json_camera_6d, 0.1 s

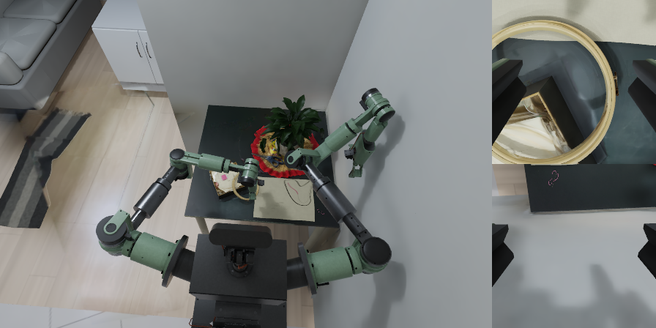R 438 14 1139, -1 51 86, 10 -85 51, 75. L 36 130 1396, 3 40 91, -3 91 -40, 66. Camera 1360, 1 -51 -86
{"right": {"position": [0.438, 0.014, 1.139], "rotation": [-0.995, -0.086, 0.043, 0.096, -0.853, 0.513], "gripper": 0.075}, "left": {"position": [0.036, 0.130, 1.396], "rotation": [0.999, 0.016, -0.044, -0.033, 0.915, -0.403], "gripper": 0.066}}

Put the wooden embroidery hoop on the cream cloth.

{"right": {"position": [0.438, 0.014, 1.139], "rotation": [-0.995, -0.086, 0.043, 0.096, -0.853, 0.513], "gripper": 0.075}, "left": {"position": [0.033, 0.134, 1.394], "rotation": [0.998, 0.043, -0.051, -0.059, 0.912, -0.406], "gripper": 0.066}}
